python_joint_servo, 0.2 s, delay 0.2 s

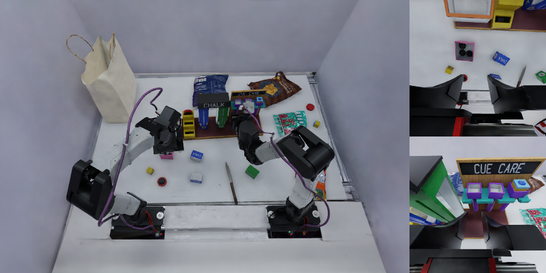R joints 36 105 37 60 33 4, 410 -109 115, 99 6 -13, 6 -100 -1, 36. L joints -29 78 57 -50 -9 -34, 240 178 119, 35 -3 -94, 10 -99 7, 61. Camera -171 40 954, 49 0 -87, -1 -100 0
right.servo_j([0.634, 1.830, 0.637, 1.051, 0.578, 0.078])
right.gripper.move(0.036)
left.servo_j([-0.513, 1.366, 1.001, -0.871, -0.151, -0.600])
left.gripper.move(0.061)

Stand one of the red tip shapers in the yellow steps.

right.servo_j([0.632, 1.829, 0.633, 1.034, 0.578, 0.089])
left.servo_j([-0.370, 1.337, 0.925, -1.030, -0.009, -0.780])
left.gripper.move(0.062)
